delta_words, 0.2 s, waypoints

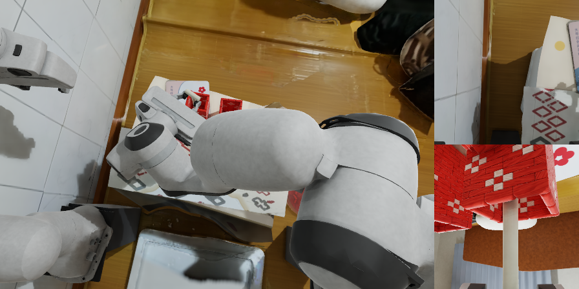R -76 646 303, 56 30 77, -81 -1 59, 32. L -391 493 263, 1 100 2, 100 -1 -8, 78. Camera 806, 0 97 25, 100 0 0

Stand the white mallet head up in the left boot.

R left 31 up 67 near 64 tipnear 13 cw 1 tipleft 8 open 1
